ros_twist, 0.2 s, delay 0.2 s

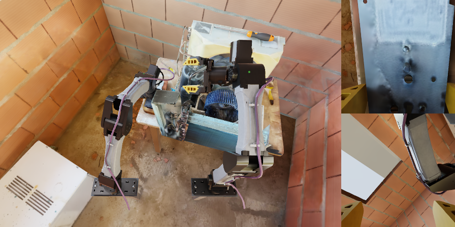R 311 -78 426, 22 93 -28, -75 -2 -66, 65. L 471 73 42, 25 -5 -97, -21 -98 -1, 70. Camera -100 -20 916, 47 -1 -88, 0 -100 1

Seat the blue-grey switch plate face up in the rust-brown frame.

right_twist: {linear: {x: 0.000, y: 0.000, z: 0.000}, angular: {x: 0.00, y: 0.00, z: 0.00}}
right_gripper: {position: 0.066}
left_twist: {linear: {x: -0.003, y: 0.002, z: 0.016}, angular: {x: -0.01, y: 0.04, z: 0.00}}
left_gripper: {position: 0.086}
